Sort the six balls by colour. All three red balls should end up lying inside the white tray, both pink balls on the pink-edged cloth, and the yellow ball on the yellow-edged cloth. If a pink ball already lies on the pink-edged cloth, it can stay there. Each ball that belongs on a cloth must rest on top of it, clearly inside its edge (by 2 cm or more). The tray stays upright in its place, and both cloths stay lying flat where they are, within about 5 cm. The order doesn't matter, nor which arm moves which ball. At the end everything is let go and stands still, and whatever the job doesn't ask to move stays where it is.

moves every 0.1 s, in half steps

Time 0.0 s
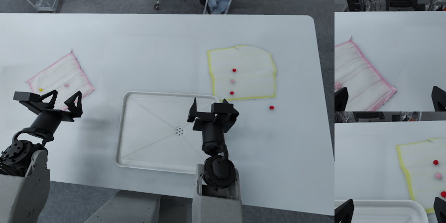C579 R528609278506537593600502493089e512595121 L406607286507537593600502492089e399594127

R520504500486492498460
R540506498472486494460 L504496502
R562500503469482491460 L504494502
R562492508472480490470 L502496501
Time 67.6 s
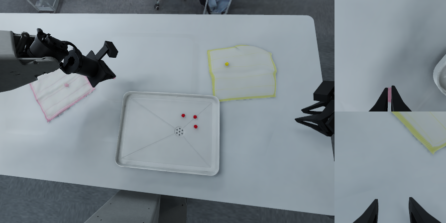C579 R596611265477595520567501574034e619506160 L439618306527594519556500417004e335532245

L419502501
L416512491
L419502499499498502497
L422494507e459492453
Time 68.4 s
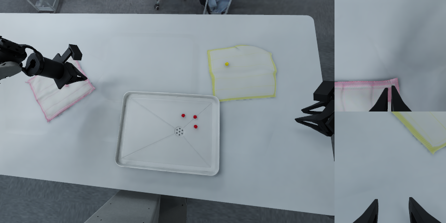C579 R596611265477595520567501574034e619506160 L411620304526595517556499417004e320528230

L422500507
L423502512e474500456
L426520509501498503497e480510461
L433538499
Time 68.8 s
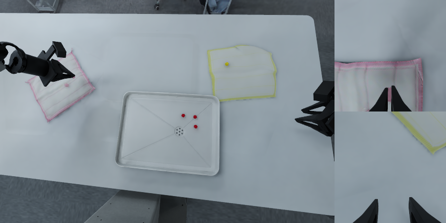C579 R596611265477595520567501574034e619506160 L396621307525595518556501417004e316526223

L452542485
L475532493
L489526506
L493524506e505522494
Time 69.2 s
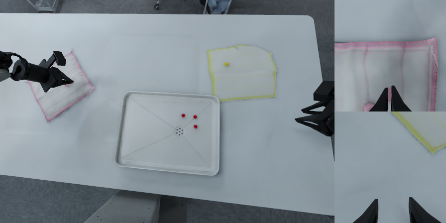C579 R596611265477595520567501574034e619506160 L390627305524596517557500418004e315528220

L494522504e505522494
L495528491
L496526489
L500516500
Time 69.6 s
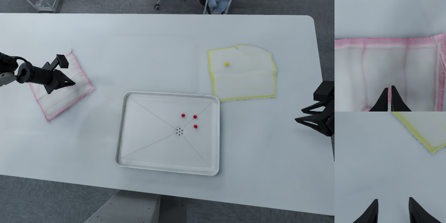C579 R596611265477595520567501574034e619506160 L389632304524596517557500418004e315530220

L502514505
L500514504
L500514500
L500508500
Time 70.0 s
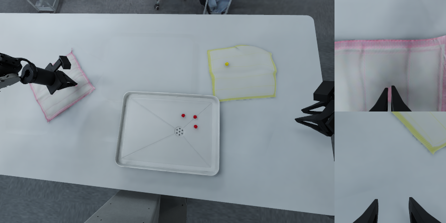C579 R596611265477595520567501574034e619506160 L389634305524596516557500418004e316532220

hold
hold
L498500504
hold
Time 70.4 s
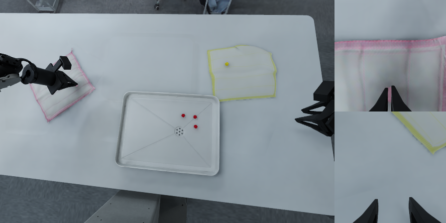C579 R596611265477595520567501574034e619506160 L390634305524596517557500418004e316532220

hold
hold
hold
L500500500500500500531
L500500500500500500531
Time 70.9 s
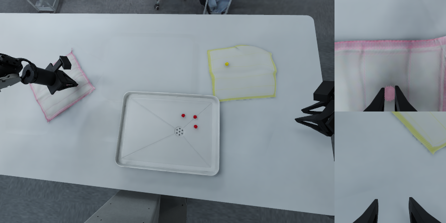C579 R596611265477595520567501574034e619506160 L389634305525595517557500418020e316532220

L500500500500500500523
L500500500500500500505
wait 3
L500484500
L500472500
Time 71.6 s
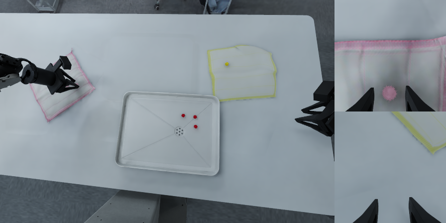C579 R596611265477595520567501574034e619506160 L390634305525595517557500418033e316532220

L496452498
L491436500
L479428497
L475430493
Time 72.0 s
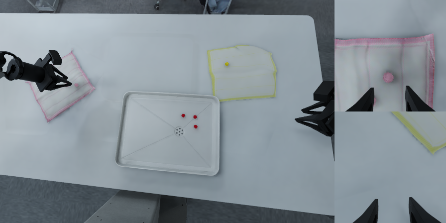C579 R596611265477595520567501574034e619506160 L389623303525595517556500417033e313527217

L467438481
L461442478
L457446479
L455452478
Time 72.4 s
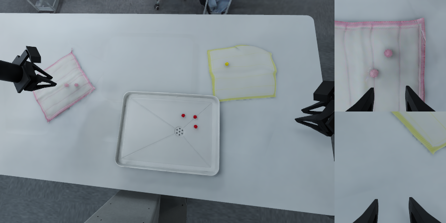C579 R596611265477595520567501574034e619506160 L382613299525595516556499417033e308521210

L471470487
L487488494
L498496499
L504498500
